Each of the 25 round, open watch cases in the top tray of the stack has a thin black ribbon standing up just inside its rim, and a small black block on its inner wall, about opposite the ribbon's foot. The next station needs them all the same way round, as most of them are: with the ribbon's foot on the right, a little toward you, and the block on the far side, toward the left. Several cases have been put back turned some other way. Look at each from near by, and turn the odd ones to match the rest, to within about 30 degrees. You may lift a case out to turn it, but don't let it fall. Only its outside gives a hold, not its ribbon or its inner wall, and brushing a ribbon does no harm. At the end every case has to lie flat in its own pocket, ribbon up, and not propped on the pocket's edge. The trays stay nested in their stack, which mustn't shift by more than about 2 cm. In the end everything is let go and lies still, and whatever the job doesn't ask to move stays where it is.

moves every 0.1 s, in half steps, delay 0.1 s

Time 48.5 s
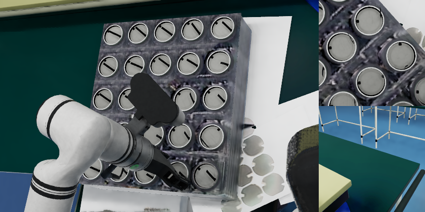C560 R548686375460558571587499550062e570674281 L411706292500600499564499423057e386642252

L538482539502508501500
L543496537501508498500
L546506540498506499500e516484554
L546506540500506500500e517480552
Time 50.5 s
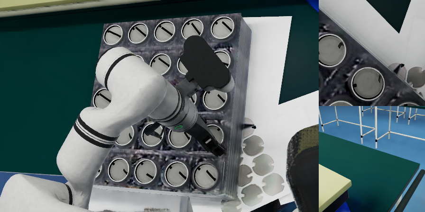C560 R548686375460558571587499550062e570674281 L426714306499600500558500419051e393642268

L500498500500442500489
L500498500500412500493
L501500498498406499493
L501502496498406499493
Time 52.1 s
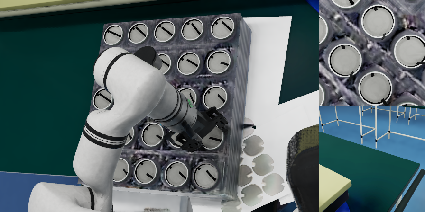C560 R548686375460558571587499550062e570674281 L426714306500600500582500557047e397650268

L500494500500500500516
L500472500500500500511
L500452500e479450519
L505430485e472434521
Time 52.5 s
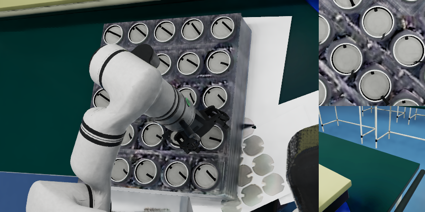C560 R548686375460558571587499550062e570674281 L426710305500600499582500558061e397648269

L507412471
L513420454
L520434445
L511464466e486458504
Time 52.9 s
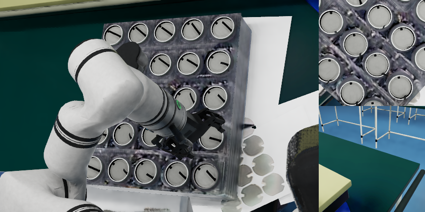C560 R548686375460558571587499550062e570674281 L430693297501600500581500558061e393638272

L501490492e486468498
L497498503
hold
hold
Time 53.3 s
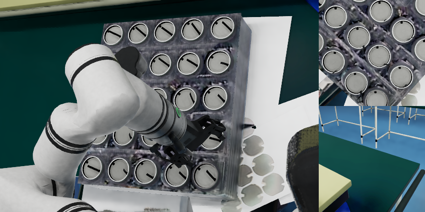C560 R548686375460558571587499550062e570674281 L430691295500600500582500557061e392634273

hold
hold
hold
hold
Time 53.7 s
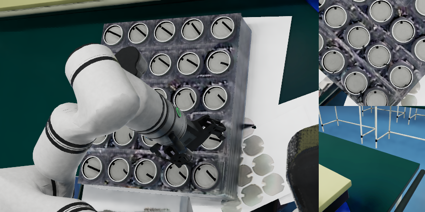C560 R548686375460558571587499550062e570674281 L430691296500600500582500557061e392634273

hold
hold
hold
hold
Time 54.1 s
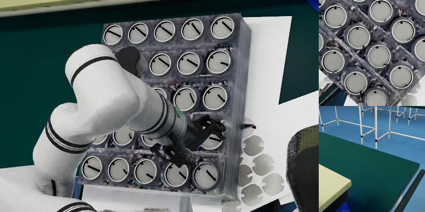C560 R548686375460558571587499550062e570674281 L430691296500600500582500557061e392634272

hold
hold
hold
hold
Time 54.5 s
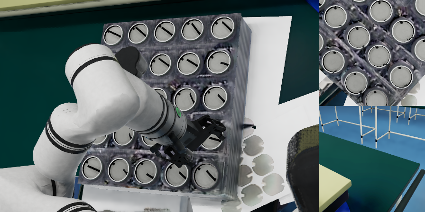C560 R548686375460558571587499550062e570674281 L430691296500600500582500557061e392634272

done
